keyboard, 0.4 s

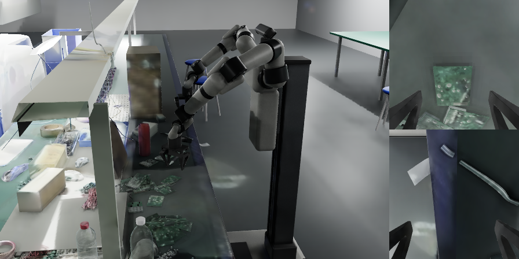R -38 686 2174, 1 100 -2, -99 1 -11, 89. L -83 763 1637, 0 100 0, 86 -1 -52, 73. Camera 828, 0 34 94, 100 0 0

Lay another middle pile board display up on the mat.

L> a4 f18 s2 q1 j1
